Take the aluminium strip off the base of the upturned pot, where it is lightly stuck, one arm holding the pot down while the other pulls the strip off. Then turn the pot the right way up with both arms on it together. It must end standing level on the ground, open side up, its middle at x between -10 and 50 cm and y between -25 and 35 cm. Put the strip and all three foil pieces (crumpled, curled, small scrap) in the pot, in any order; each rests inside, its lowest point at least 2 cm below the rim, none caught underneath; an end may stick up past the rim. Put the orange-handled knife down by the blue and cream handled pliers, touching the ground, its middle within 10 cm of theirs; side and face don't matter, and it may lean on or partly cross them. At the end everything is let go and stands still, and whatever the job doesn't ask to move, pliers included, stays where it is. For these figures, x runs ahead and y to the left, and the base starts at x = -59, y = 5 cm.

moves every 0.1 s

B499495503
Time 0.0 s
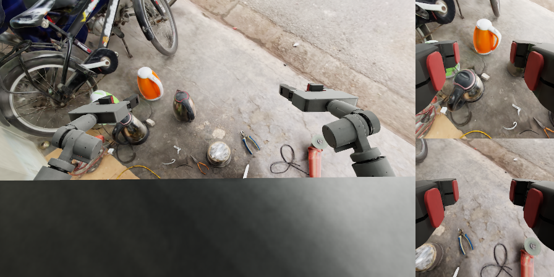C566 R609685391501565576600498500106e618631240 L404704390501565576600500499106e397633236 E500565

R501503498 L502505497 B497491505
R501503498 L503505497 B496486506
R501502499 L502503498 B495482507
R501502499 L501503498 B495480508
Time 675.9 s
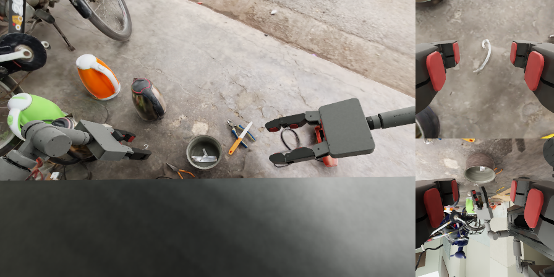C566 R561670318415553500499500400106e668573261 L417723336531591528567500426106e361620240 E500565

L498500497503502497500
L497500497503502497500
L497500497504502497500
L498500496504502497500
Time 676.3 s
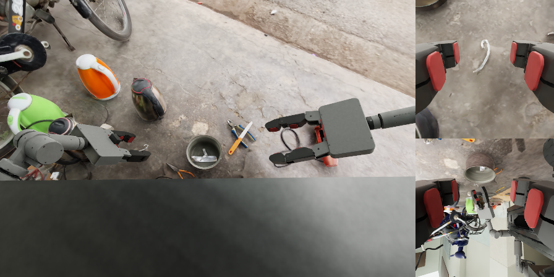C566 R561670318415553500499500400106e668573261 L417723335535588532565501424106e358618234 E500565

L498500496503502497500
L498500497503502497500
L498499497503502497500
L499500498
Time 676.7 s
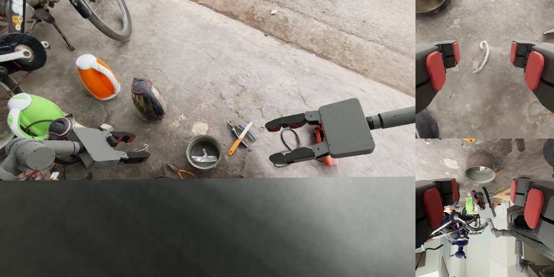C566 R561670318415553500499499400106e668573261 L416722335540585535563502422106e355616230 E500565

hold
hold
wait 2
L500500500500506500500
L501500499499513500500
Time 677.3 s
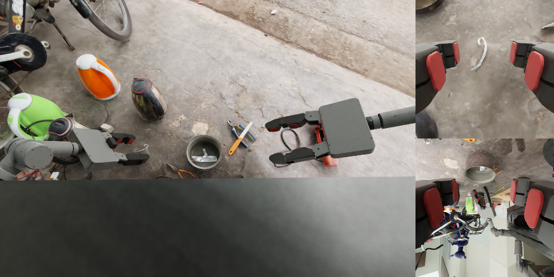C566 R561670318415553500499500400106e668573261 L416723332542585531558501418106e353615232 E500565

L501499500499515500500
L502498502500515499500
L503498502500515499500
L502499501499515499500
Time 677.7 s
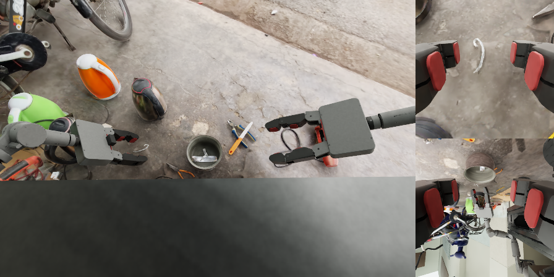C566 R561670318415553500499500400106e668573261 L417723333549585520538501407106e349610245 E500565

L503498501499515499500
L503498501499515499500
L502498502500509500500
L501498502
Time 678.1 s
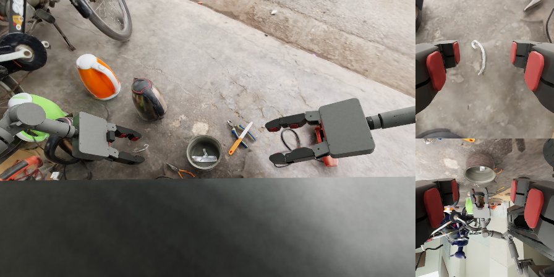C566 R561670318415553500499500400106e668573261 L417723334551585512522500402106e350607256 E500565

hold
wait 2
L501501500
L502502500
L502503501
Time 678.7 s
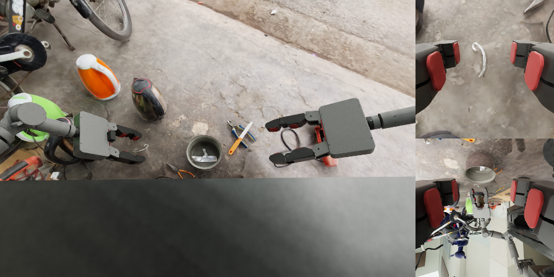C566 R561670318415553500499500400106e668573261 L418723334551585512522500402106e350607256 E500565

L502503501
L503503501
L502502501
L501502500
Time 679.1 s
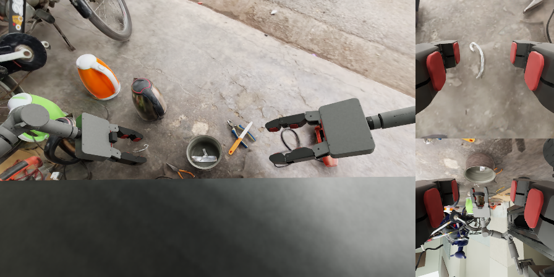C566 R561670318415553500499500400106e668573261 L418724333551585511522500403106e351608256 E500565

L500504500
L501503500
L501502500
L500502500
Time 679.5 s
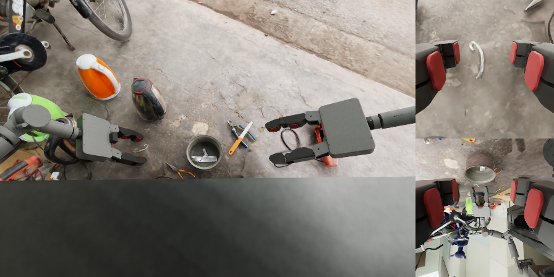C566 R561670318415553500499500400106e668573261 L418726333551585511523499403106e351608256 E500565

L500502500
L500502500
L500502500
L501502501
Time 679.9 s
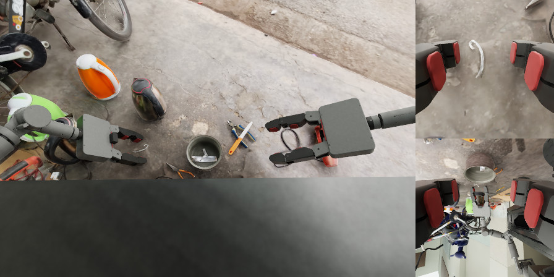C566 R561670318415553500499500400106e668573261 L418726333551585511522500403106e352608256 E500565

L501502501
L500500500
L500500500
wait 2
L500500500501500500460
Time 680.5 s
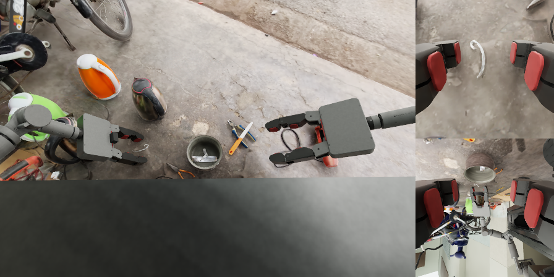C566 R561670318415553500499500400106e668573261 L418726334551585512522500403078e352608256 E500565

L501501500502499500460
L501501501
L500502500500500500489
L501502501500500500486
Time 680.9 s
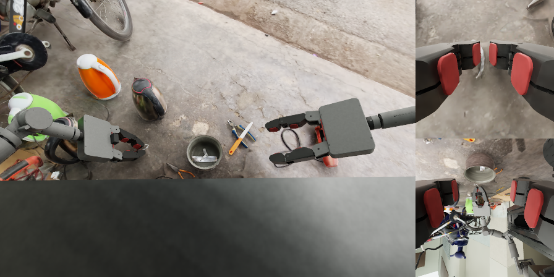C566 R561670318415553500499500400106e668573261 L418727333551585513523501403039e352609255 E500565

L501503500501500500520
L502502501
L502502501
hold
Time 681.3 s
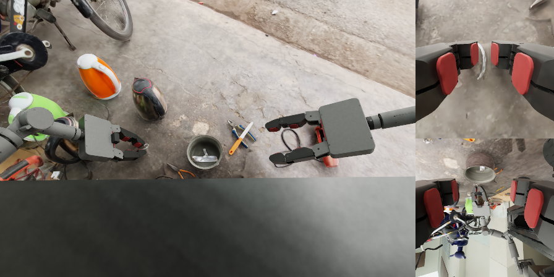C566 R561670318415553500499500400106e668573261 L419728335551585514523502403042e353609256 E500565

L500500501500500500516
hold
hold
hold
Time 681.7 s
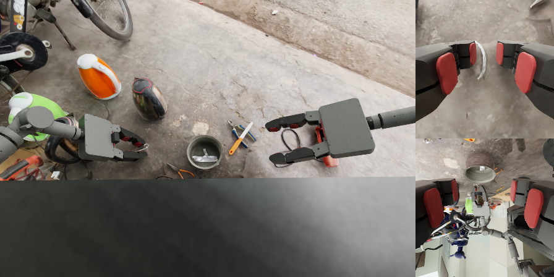C566 R561670318415553500499500400106e668573261 L419728335551585513523501403051e353609256 E500565

hold
hold
hold
hold
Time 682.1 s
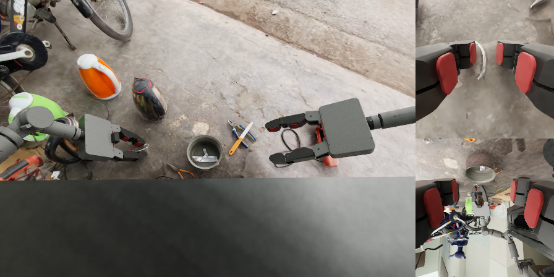C566 R561670318415553500499500400106e668573261 L419728335551585513523501403050e353609256 E500565

hold
hold
hold
hold
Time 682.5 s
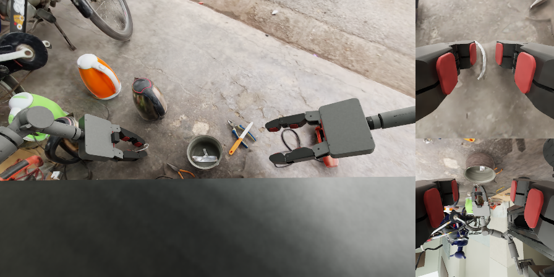C566 R561670318415553500499500400106e668573261 L419728335551585513523501403050e353609256 E500565

L500500500501500500505
hold
hold
hold
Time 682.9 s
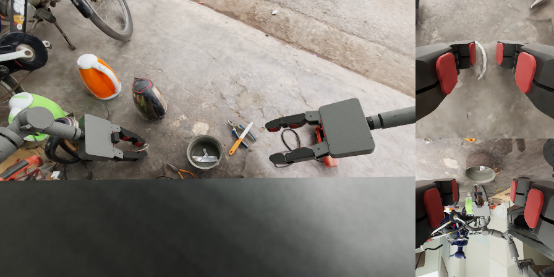C566 R561670318415553500499500400106e668573261 L419728335551585514523502403051e353609256 E500565

hold
hold
hold
hold
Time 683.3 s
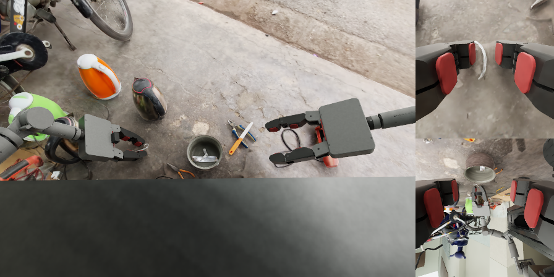C566 R561670318415553500499500400106e668573261 L419728335551585514523502403051e353609256 E500565

L500500500500500500505
hold
hold
L500499500500500500507
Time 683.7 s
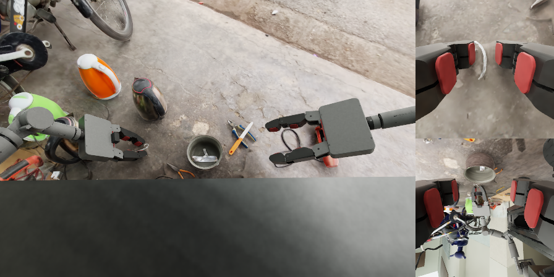C566 R561670318415553500499500400106e668573261 L419728335551585514523502403052e353609256 E500565

L500500500500500500505
hold
hold
L500499500500500500514
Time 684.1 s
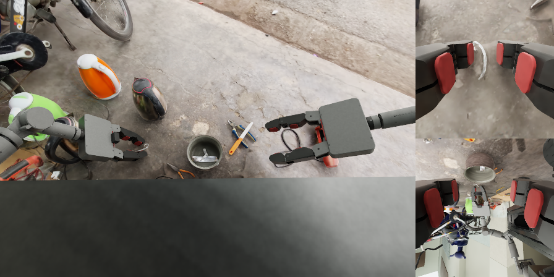C566 R561670318415553500499500400106e668573261 L419728335551585514523502403054e353609256 E500565

hold
hold
L500500500500500500514
hold
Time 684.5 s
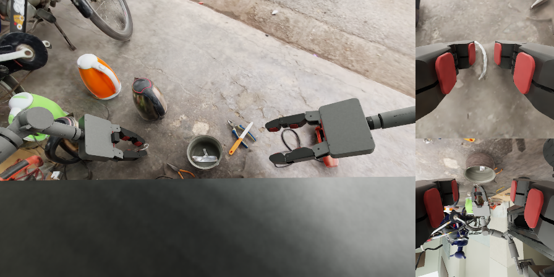C566 R561670318415553500499500400106e668573261 L419727335551585514523502403045e353609256 E500565

L500500500500500500509
L500500500500500500514
hold
L500500500500500500514
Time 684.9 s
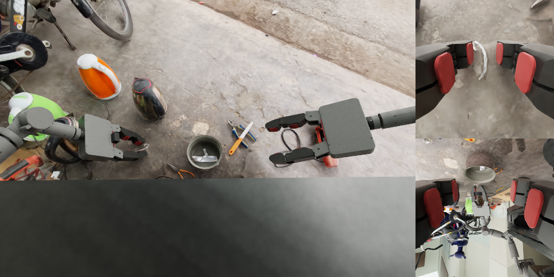C566 R561670318415553500499500400106e668573261 L419727335551585514523503403055e353609256 E500565

hold
hold
L501500500500500500515
hold
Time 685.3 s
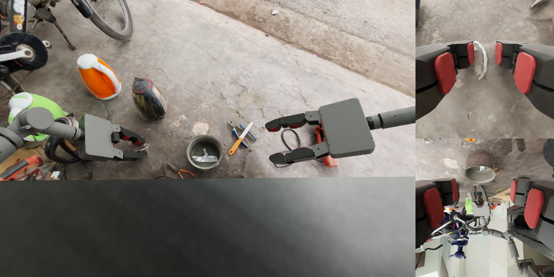C566 R561670318415553500499500400106e668573261 L419728335551585514522503403051e353609256 E500565

hold
L500500500500500500507
hold
L500500500500500500507
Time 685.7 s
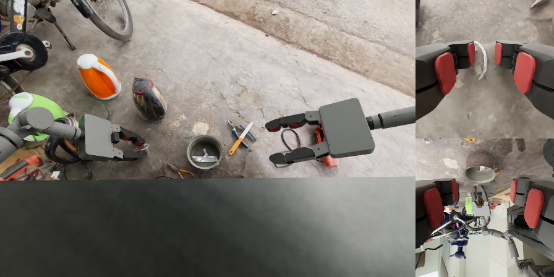C566 R561670318415553500499500400106e668573261 L419728335551585514522503403053e353609256 E500565

L500500500500500500507
hold
L500499500500500500509
L500499500500500500506
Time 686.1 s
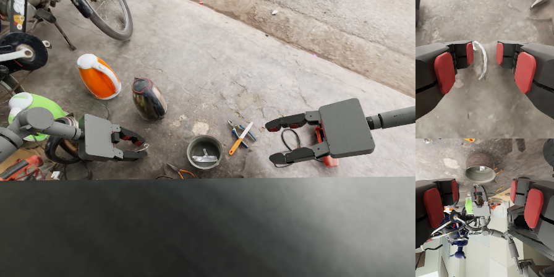C566 R561670318415553500499500400106e668573261 L419728335551585514522503403045e353609255 E500565

L500501500501500500485
L500501501502499501500
L500501501501499501509
L500502500
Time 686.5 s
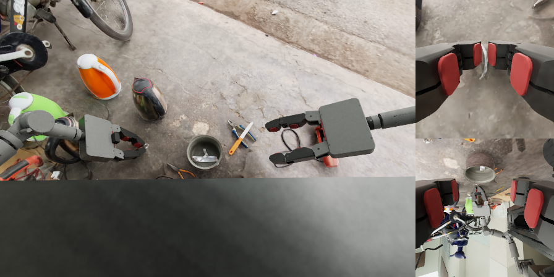C566 R561670318415553500499500400106e668573261 L419728336550585516523504403028e352610254 E500565

L501501500500500500520
hold
hold
hold
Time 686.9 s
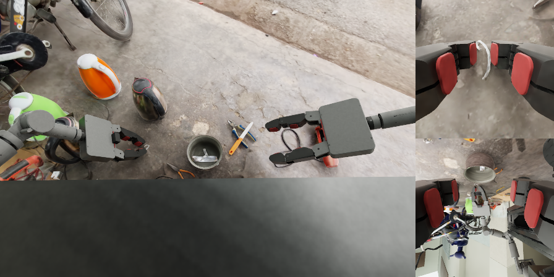C566 R561670318415553500499500400106e668573261 L419728336550585516524504403038e352610254 E500565

hold
hold
L500500499500501500507
hold
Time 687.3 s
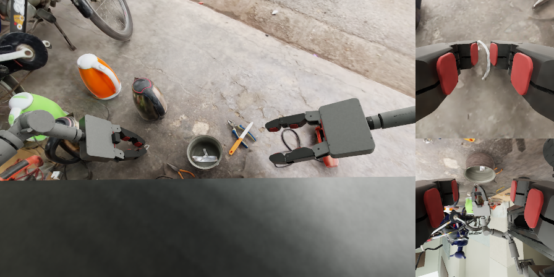C566 R561670318415553500499500400106e668573261 L419728336551585516523504403034e352610254 E500565

hold
L500500500500500500508
hold
L500500500500500500506
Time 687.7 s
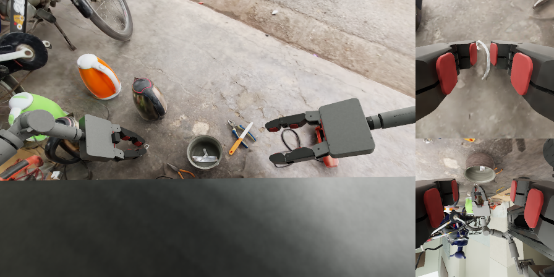C566 R561670318415553500499500400106e668573261 L419728336550585516523505403037e352610254 E500565

hold
hold
L500499500500500500507
hold
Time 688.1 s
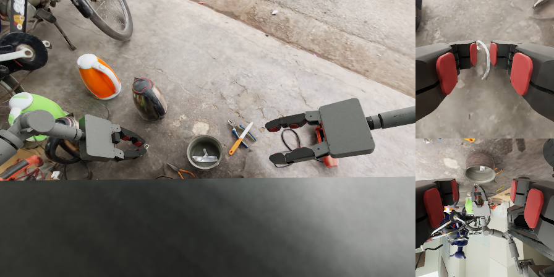C566 R561670318415553500499500400106e668573261 L419728336550585516523505403037e352610254 E500565

hold
L500500499500500500508
hold
hold
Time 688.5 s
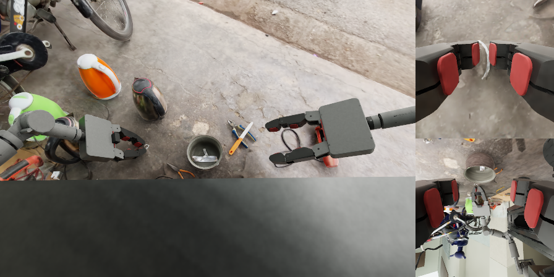C566 R561670318415553500499500400106e668573261 L419728336550585516523505403035e352610254 E500565

L500500500500500500509
hold
hold
hold
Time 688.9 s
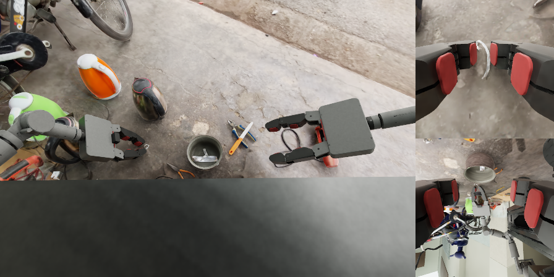C566 R561670318415553500499500400106e668573261 L419728336550585516523505403035e352610254 E500565

hold
L500500500500500500506
hold
hold
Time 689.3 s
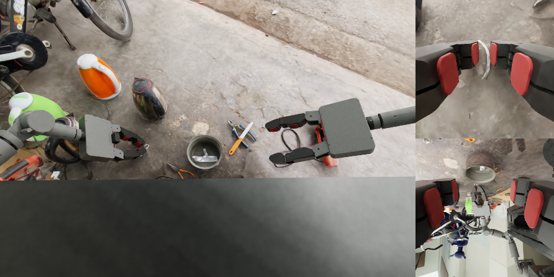C566 R561670318415553500499500400106e668573261 L419728336550585516523505403036e352610254 E500565

L500500499500500500507
hold
hold
L500500500500500500507
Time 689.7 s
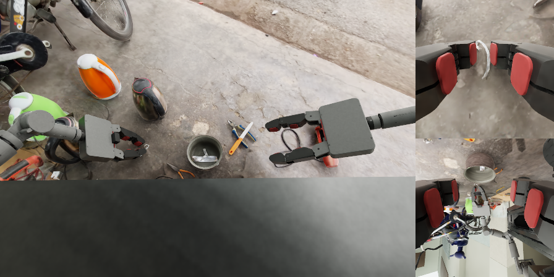C566 R561670318415553500499500400106e668573261 L419728336550585516523505403037e352610254 E500565

hold
hold
L501500499499500500508
hold
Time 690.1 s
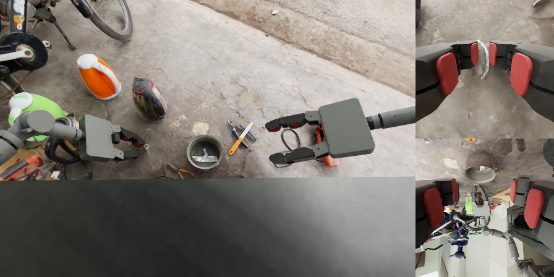C566 R561670318415553500499500400106e668573261 L419728336550585516523505403035e352610254 E500565

hold
hold
hold
L500500500500500500508
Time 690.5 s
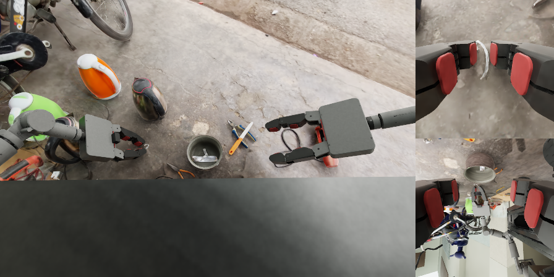C566 R561670318415553500499500400106e668573261 L419728336550585516522505403037e353610255 E500565

hold
hold
L500500500500500500507
hold
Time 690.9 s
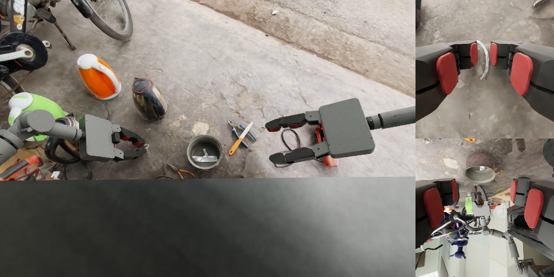C566 R561670318415553500499500400106e668573261 L419728336550585516523505403035e353610255 E500565

hold
L500500500500500500507
hold
hold
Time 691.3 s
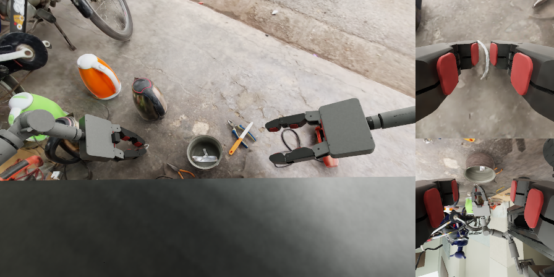C566 R561670318415553500499500400106e668573261 L419728336550585516523505403036e353610255 E500565

L500500500500500500507
hold
hold
L500500499500500500507
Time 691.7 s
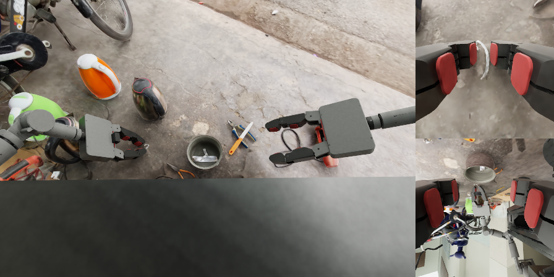C566 R561670318415553500499500400106e668573261 L419728336550585516523505403037e353610255 E500565

hold
L500500499499500499496
L501501498
L502501498
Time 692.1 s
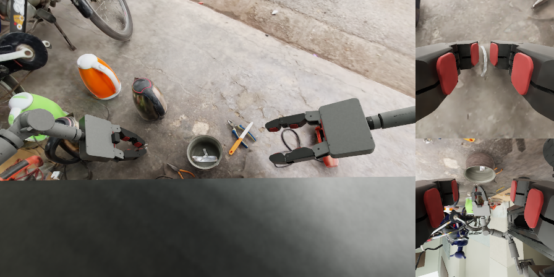C566 R561670318415553500499500400106e668573261 L419728335551585515523503403028e353610255 E500565

L501501497
L501501497499500500513
hold
hold
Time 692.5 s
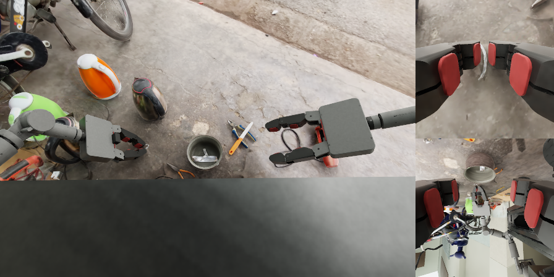C566 R561670318415553500499500400106e668573261 L420728335551585515523503403029e353610255 E500565

hold
hold
L500500499500501499494
L500501499501501499494
hold
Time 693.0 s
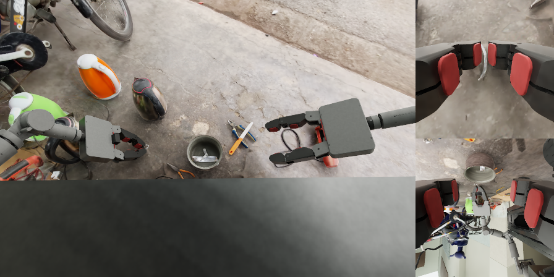C566 R561670318415553500499500400106e668573261 L420728335552584515523503403023e353610255 E500565

hold
hold
hold
L500500499500500500505
hold
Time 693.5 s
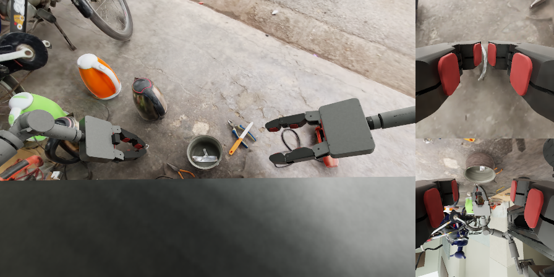C566 R561670318415553500499500400106e668573261 L420728335552584515523503403023e353610254 E500565

hold
hold
hold
hold
L500501499499500501496
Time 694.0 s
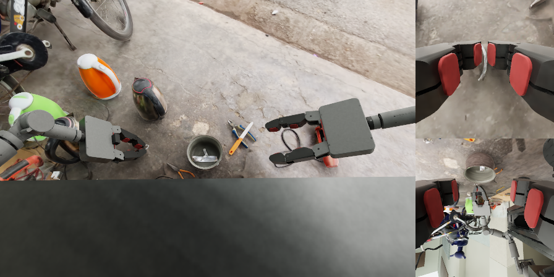C566 R561670318415553500499500400106e668573261 L420728334551584515523503403018e353610254 E500565

hold
L500500499499500500506
hold
L500500500500500500514
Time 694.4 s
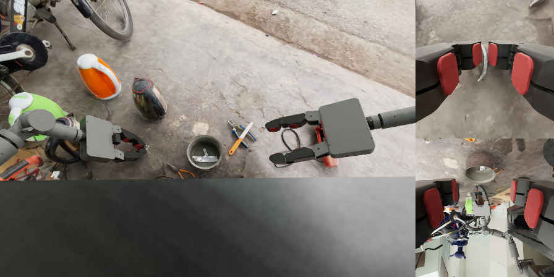C566 R561670318415553500499500400106e668573261 L420728334551585514522503403018e353610255 E500565

hold
hold
L500500499500500500514
hold
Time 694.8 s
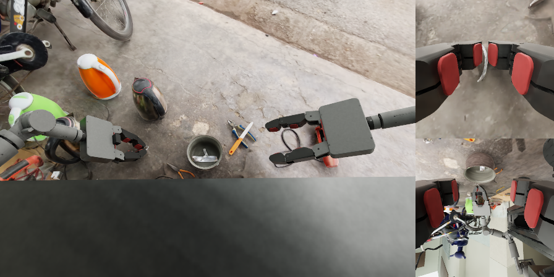C566 R561670318415553500499500400106e668573261 L420729334551585514522503403013e353610255 E500565

hold
L499500500500500500514
hold
hold
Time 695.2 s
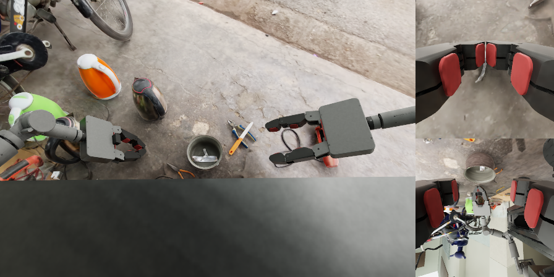C566 R561670318415553500499500400106e668573261 L420728334551585514522503403014e353610255 E500565

L500500501500500500514
hold
hold
hold
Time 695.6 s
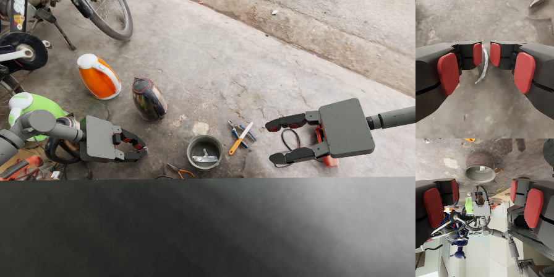C566 R561670318415553500499500400106e668573261 L420729334551585514523502403019e353610255 E500565

hold
L499500499500500500510
hold
hold
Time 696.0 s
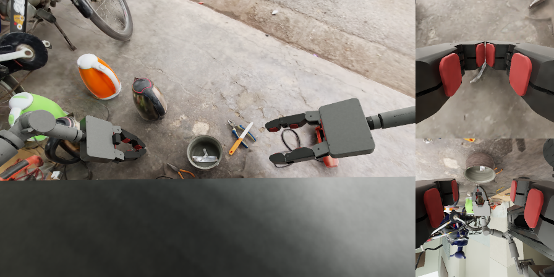C566 R561670318415553500499500400106e668573261 L420728334551585514523503403015e353610255 E500565

L500500500500500499514
hold
hold
hold
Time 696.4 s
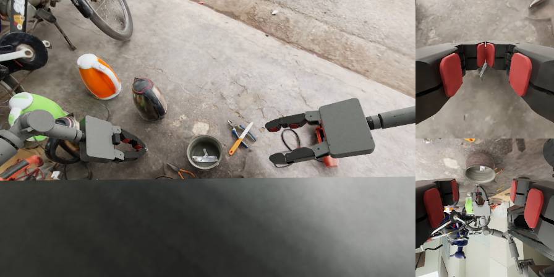C566 R561670318415553500499500400106e668573261 L420728334551585514523502403014e353610255 E500565

L500500500500500500514
hold
L500500500500500500509
hold
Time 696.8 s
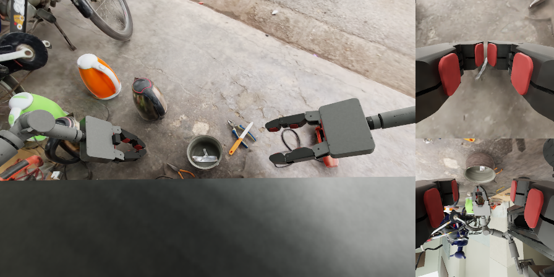C566 R561670318415553500499500400106e668573261 L420728334551585514523502403017e353610254 E500565

L500501500500500500505
hold
hold
hold
